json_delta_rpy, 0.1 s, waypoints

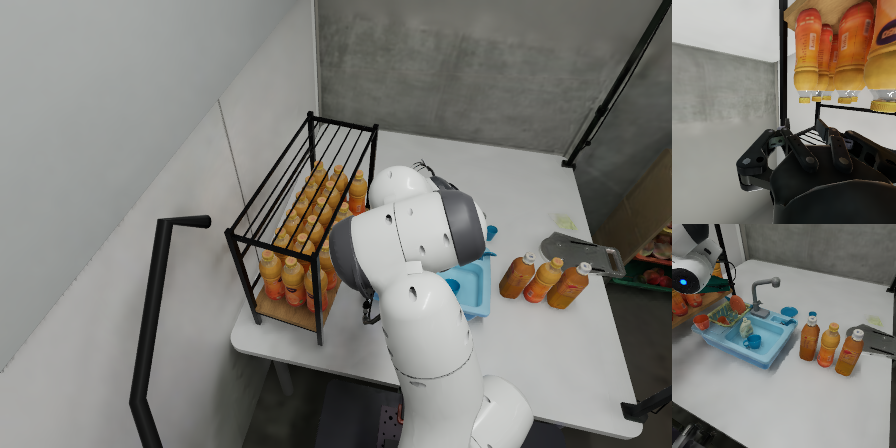R 710 143 340, 85 51 -13, -52 86 1, 52. Camera -149 173 1152, 65 9 -76, 13 -99 0

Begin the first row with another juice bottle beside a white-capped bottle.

{"arm": {"position": {"x": 4.8, "y": 31.0, "z": -18.9}, "rotation": {"roll": -0.9, "pitch": 0.2, "yaw": 1.3}}}
